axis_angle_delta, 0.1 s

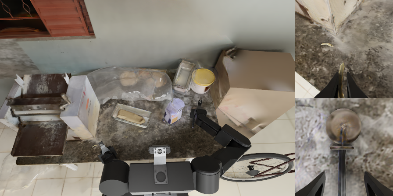R 474 -333 60, 36 -10 -93, -27 -96 0, 55. L 228 333 109, 63 42 -65, 54 -84 -2, 11. Camera -123 49 1227, 55 -1 -83, -4 -100 -1

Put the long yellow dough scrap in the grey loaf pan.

right position: 0.0 0.0 0.0; gripper: 5.6
left position: 5.5 -4.1 1.6; rotation: -0.06 -0.21 -0.98 8.8; gripper: 0.0
